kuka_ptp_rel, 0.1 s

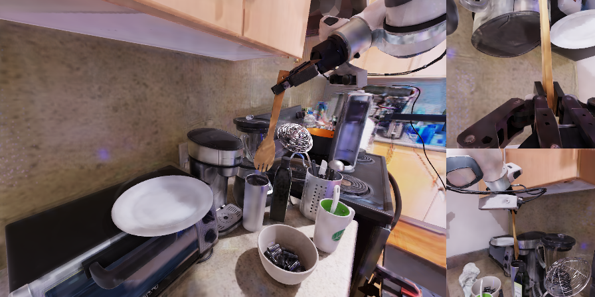R joints 21 -33 -25 -134 34 142 -67, 547 8 476, 64 49 -59, -62 78 -3, 10. Camera 318 493 486, 62 -71 -34, -75 -66 2

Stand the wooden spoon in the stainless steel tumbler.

PTP_REL {A1 0.25, A2 0.24, A3 -0.12, A4 -0.12, A5 0.44, A6 0.51, A7 -0.24}
GRIP(0.1)
